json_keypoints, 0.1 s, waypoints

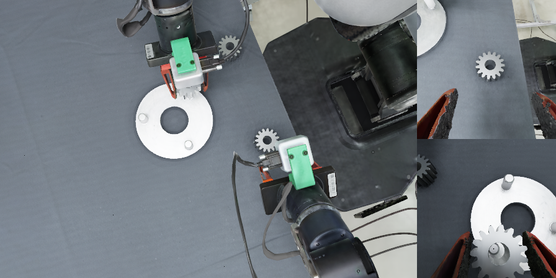R 242 -61 78, 11 63 -77, 99 -16 0, 42. L 152 120 87, -8 -63 -77, -99 13 0, 61. Camera 294 153 823, -6 -16 -99, -93 38 0
{"right": {"points": [228.9, -136.8, 170.1, 211.3, -56.3, 77.6, 272.0, -66.2, 77.9]}, "left": {"points": [161.9, 195.9, 179.6, 111.9, 124.9, 87.4, 192.2, 114.5, 87.5]}}

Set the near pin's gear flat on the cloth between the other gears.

{"right": {"points": [227.9, -138.3, 173.1, 219.6, -58.3, 81.3, 263.6, -66.3, 81.2]}, "left": {"points": [161.9, 195.7, 179.1, 111.4, 124.8, 86.9, 192.7, 114.4, 86.8]}}
